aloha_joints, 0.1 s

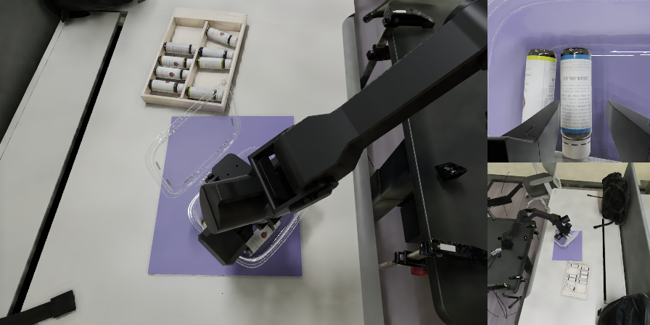R joints 25 135 92 -29 13 60, 471 180 37, 38 -8 -92, -57 -80 -17, 33. Camera 437 349 577, 5 -45 -89, -100 -7 -2
[0.443, 2.358, 1.613, -0.504, 0.232, 1.054, 0.38]

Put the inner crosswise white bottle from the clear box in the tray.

[0.447, 2.380, 1.628, -0.498, 0.233, 1.060, 0.39]
